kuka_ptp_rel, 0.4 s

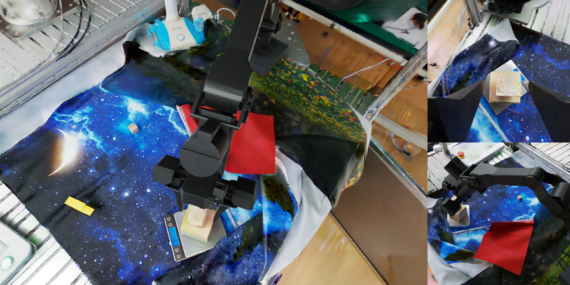R joints 20 132 110 -32 -1 -1, 549 200 129, 54 20 -82, 35 -94 0, 63. Camera 654 298 653, -40 -28 -87, -61 79 3

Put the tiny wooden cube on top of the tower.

PTP_REL {A1 -0.04, A2 -4.62, A3 -4.05, A4 -0.62, A5 -0.02, A6 -0.03}
GRIP(62.3)
